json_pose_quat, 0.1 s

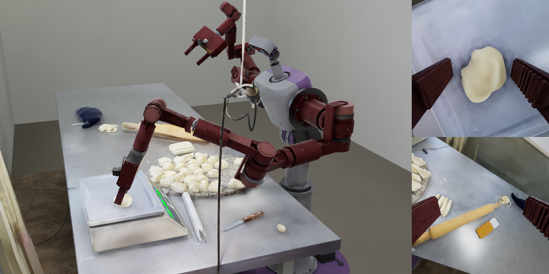R 261 -469 414, 77 3 -63, 32 -88 35, 92. L 775 332 142, 34 -16 -93, -41 -91 0, 64. Camera 978 1677 827, -32 -88 -34, -94 34 0
{"right": {"position": [0.261, -0.469, 0.414], "rotation": [0.091, 0.875, 0.228, 0.418], "gripper": 0.092}, "left": {"position": [0.775, 0.332, 0.142], "rotation": [0.041, 0.959, -0.207, 0.187], "gripper": 0.064}}

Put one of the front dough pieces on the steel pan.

{"right": {"rotation": [0.092, 0.875, 0.228, 0.418]}, "left": {"position": [0.775, 0.333, 0.153], "rotation": [0.042, 0.959, -0.210, 0.186], "gripper": 0.065}}
